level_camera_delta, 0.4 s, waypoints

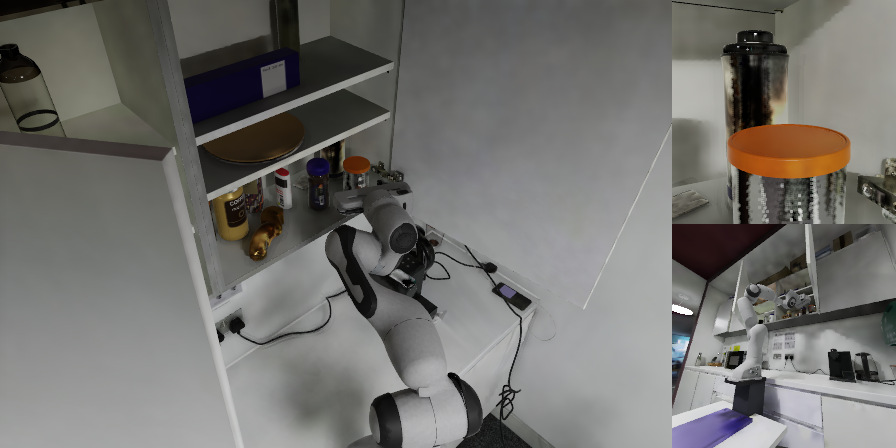R 78 809 1118, -26 17 95, 96 0 27, 78. Camera 1584, 0 64 77, 100 0 0

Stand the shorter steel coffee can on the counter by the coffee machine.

R482511576500501500501
